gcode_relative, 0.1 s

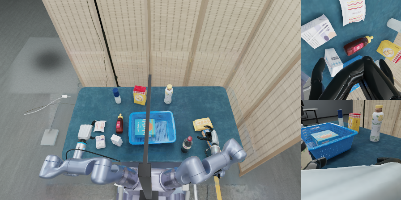R 346 -365 149, 57 81 -18, 81 -58 -4, 93, tips -18 74 137, -24 152 141, -29 79 91, -40 82 72, -55 80 61. L 325 407 180, 43 -43 -79, 87 -4 50, 102, tips 21 69 138, 32 158 137, 32 78 86, 43 81 68, 57 78 58. Camera -175 -21 1325, 56 3 -83, 3 -100 -1

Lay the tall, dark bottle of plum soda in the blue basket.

T1 G91 G1 X-6.9 Y-0.1 Z-4.1 A0.2 B0.1 C0.3 S89.6
